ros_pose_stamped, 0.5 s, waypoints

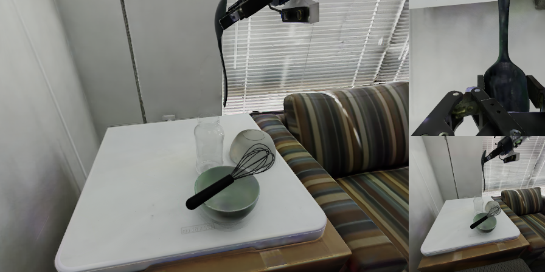R 706 61 395, 46 73 -50, -82 57 8, 54. Camera 311 470 448, 65 -56 -51, -67 -74 -4
pose: {position: {x: 0.7058, y: 0.0609, z: 0.3952}, orientation: {x: -0.382, y: 0.776, z: 0.261, w: 0.428}}
gripper: {position: 0.0538}

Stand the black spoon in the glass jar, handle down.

pose: {position: {x: 0.7149, y: 0.0800, z: 0.3899}, orientation: {x: -0.407, y: 0.748, z: 0.266, w: 0.452}}
gripper: {position: 0.0140}
